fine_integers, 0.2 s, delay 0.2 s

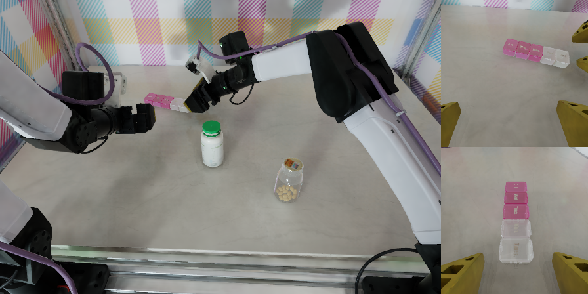R 501 124 48, 22 82 -53, 97 -26 1, 64. L 382 266 74, 87 -6 -49, -3 -100 7, 93. Camera -150 5 479, 72 5 -69, 5 -100 -1
50126,12406,4792,-18440,-14229,-10322,6369,38246,26590,7449,26499,166,15508,9300

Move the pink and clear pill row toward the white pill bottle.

50546,14545,2820,-18842,-14079,-10102,6338,38249,26589,7453,26498,166,15510,9300
